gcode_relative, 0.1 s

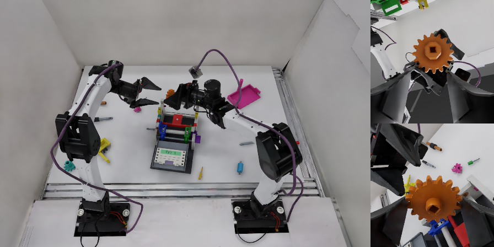R 394 31 230, 50 85 -15, 68 -49 -55, 74. L 390 93 247, 4 -83 -55, 94 -16 31, 55. Camera -170 -14 946, 53 -1 -85, -1 -100 0

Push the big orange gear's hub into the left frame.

T1 G91 G1 X0.2 Y-0.2 Z0.5 A0.0 B-0.1 C0.1 S32.7
T2 G91 G1 X0.0 Y0.0 Z0.0 A0.0 B0.0 C0.0 S55.7
